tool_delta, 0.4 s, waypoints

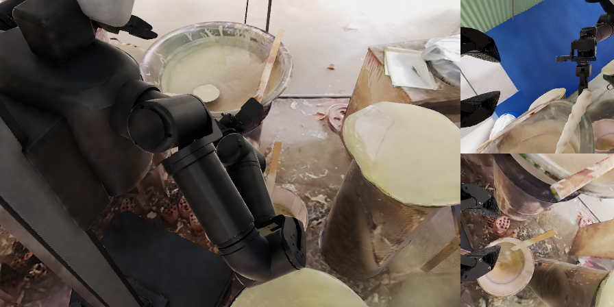R 44 873 672, 28 87 41, 67 13 -73, 49. L -230 609 927, 95 10 -30, 9 83 55, 50. Camera 1741, 0 79 61, 100 0 0

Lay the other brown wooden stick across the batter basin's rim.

R378562597473482542501 L500500500500500500501
